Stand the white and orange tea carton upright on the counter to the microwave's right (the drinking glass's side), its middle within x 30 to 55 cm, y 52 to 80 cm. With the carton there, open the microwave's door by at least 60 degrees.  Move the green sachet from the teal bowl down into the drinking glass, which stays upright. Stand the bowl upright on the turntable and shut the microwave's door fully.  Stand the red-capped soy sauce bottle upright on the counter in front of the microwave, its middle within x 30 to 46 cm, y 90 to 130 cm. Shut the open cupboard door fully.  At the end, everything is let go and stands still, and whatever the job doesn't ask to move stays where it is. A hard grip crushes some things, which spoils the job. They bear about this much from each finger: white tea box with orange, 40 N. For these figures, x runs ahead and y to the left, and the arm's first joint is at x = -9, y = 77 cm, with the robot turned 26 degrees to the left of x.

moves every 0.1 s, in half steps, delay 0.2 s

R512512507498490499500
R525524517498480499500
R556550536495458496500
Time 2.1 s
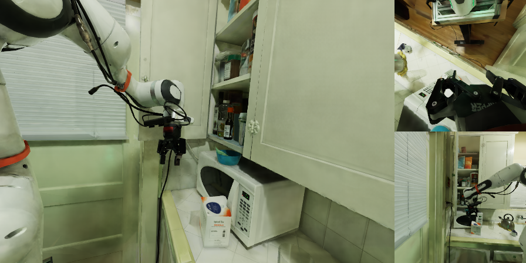C507 R476560402502595469426522564088e421466320

R582574553492440492500
R596592566490428492500
R601602574490422494500
R597612575489422495492
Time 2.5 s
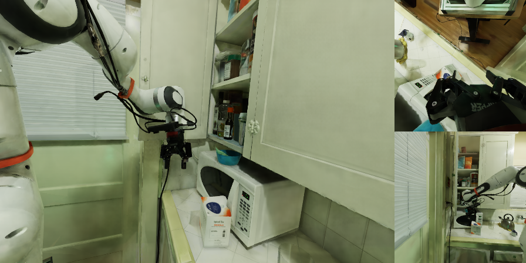C507 R485568407513594469414526544088e426467326

R592616575489424495492
R586628570491430496481
R581638566491436496488
R574644561493442497476
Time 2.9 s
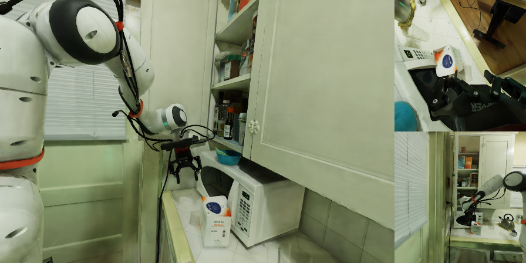C507 R498585417528592472405531508079e436471337

R569646559493446497486
R556618549494458498482
R544588540496468498492
R532546528498480499495
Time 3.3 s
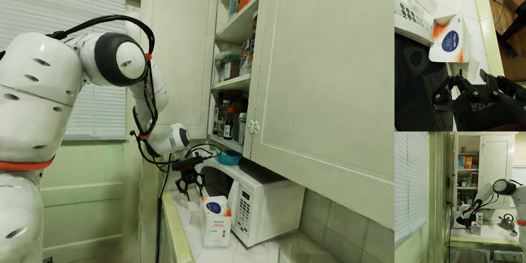C507 R507607424536590477407533481055e445478347

R522516520501488498500
R515498515501492498500
R513492510501494498500
R510494506501494498500
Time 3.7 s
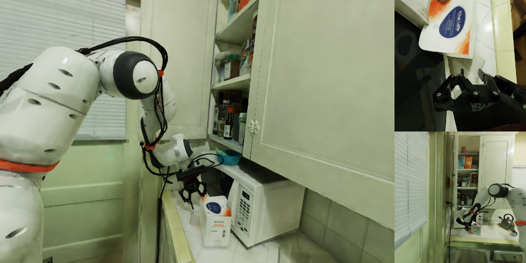C507 R509614427538590478409532476049e450483352

R508496506501494498500
R507498503
R506498502
hold
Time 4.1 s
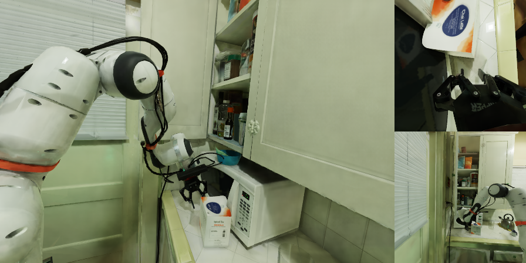C507 R510613427539590479409533474049e450483352

hold
hold
hold
hold
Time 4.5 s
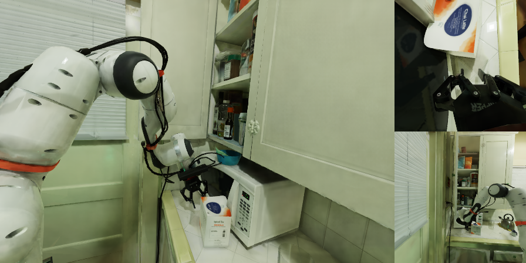C507 R511613428539590479410533473049e450483352

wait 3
R508506490499506497500
R516514483495512496500
R532528465493524491506
R543542453490536487506
R542540446489534489505
R535532445491526490500
R526518437494518493500
